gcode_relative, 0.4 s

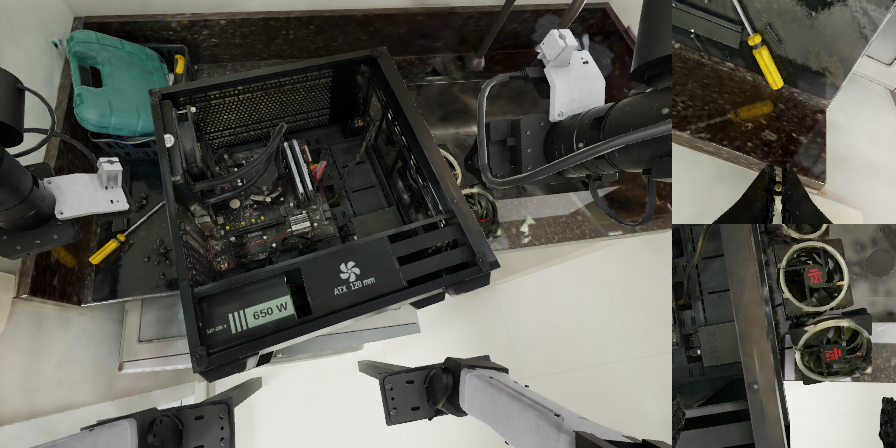R 277 -274 299, 44 2 -90, 1 -100 -2, 94. L 291 308 186, 6 27 -96, -93 -33 -15, 6. Camera 95 -13 613, 36 -12 -93, -14 -99 7

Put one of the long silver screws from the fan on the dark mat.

T2 G91 G1 X0.8 Y-1.3 Z-47.2 A-1.6 B3.8 C1.1 S1.2
